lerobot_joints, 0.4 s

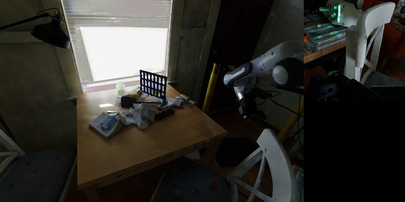R joints -26 50 -24 -84 15 60 -20, 308 -266 149, -60 73 -34, 70 68 24, 88. Camera 297 581 662, 59 -62 -52, -72 -69 2
{"j1.pos": -26.5, "j2.pos": 50.2, "j3.pos": -23.8, "j4.pos": -84.4, "j5.pos": 15.5, "j6.pos": 59.8, "j7.pos": -20.3, "grip.pos": 100}

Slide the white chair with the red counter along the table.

{"j1.pos": -27.8, "j2.pos": 53.4, "j3.pos": -23.3, "j4.pos": -80.0, "j5.pos": 16.0, "j6.pos": 56.7, "j7.pos": -19.4, "grip.pos": 100}
